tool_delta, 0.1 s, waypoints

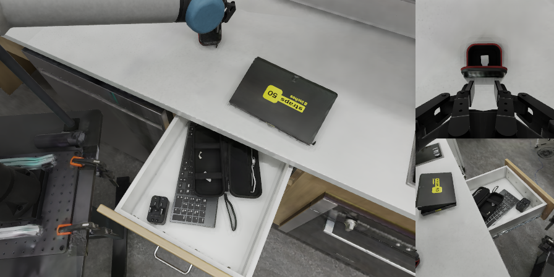R 8 563 665, -2 98 20, 99 0 10, 30. Camera 653, 0 89 45, 100 0 0

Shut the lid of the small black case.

R515501509500500500501
